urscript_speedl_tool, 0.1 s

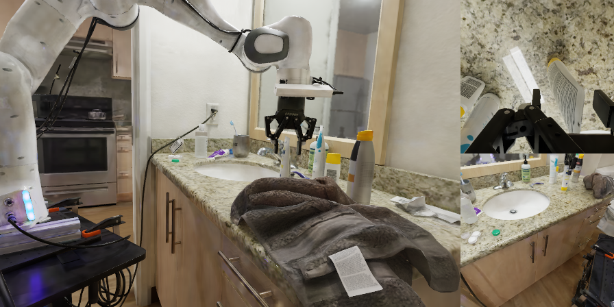R 162 102 770, -1 100 -1, -100 -1 -1, 59. Camera 224, 1 15 99, 100 -4 0

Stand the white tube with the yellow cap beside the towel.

speedl(in_tool([0.000, 0.000, 0.000, 0.00, 0.00, 0.00]), a=5)
rq_move(82)
